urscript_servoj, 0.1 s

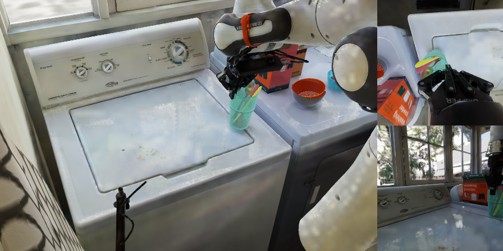R joints 5 -7 -9 -126 1 126 0, 537 -39 147, 11 3 -99, 10 99 4, 4. Camera -266 490 774, 71 -33 -62, -42 -91 0
servoj([0.0808, -0.1290, -0.1613, -2.1926, 0.0152, 2.1979, 0.0045])
rq_move(244)

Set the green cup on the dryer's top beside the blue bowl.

servoj([0.0807, -0.1536, -0.1585, -2.1337, 0.0045, 2.1005, 0.0126])
rq_move(255)
